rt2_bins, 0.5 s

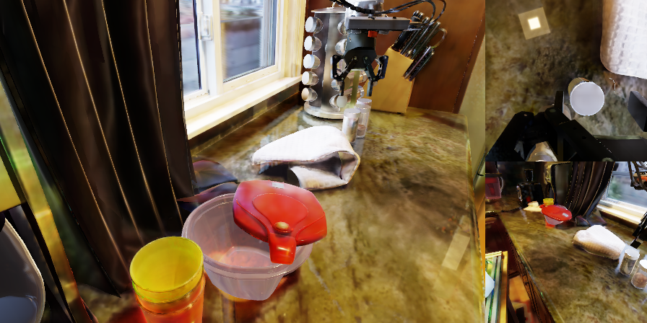R 553 -182 142, -16 21 -96, 77 63 1, 68. Camera 211 599 371, 62 -63 -47, -72 -70 -1

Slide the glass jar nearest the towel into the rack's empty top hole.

0 128 128 119 131 132 121 56
